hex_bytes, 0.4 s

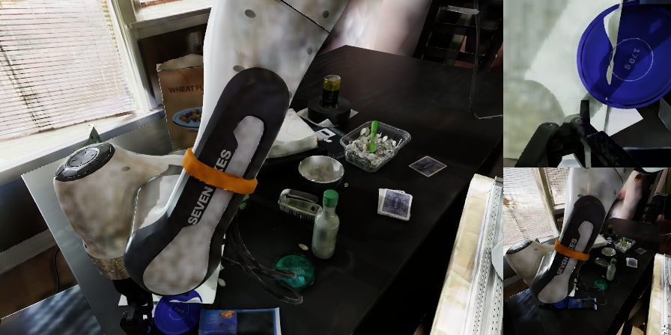R -203 534 284, -2 100 2, 3 2 -100, 69. Camera 540, -3 60 80, 100 5 0

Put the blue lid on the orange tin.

7ED7A978E800800800125
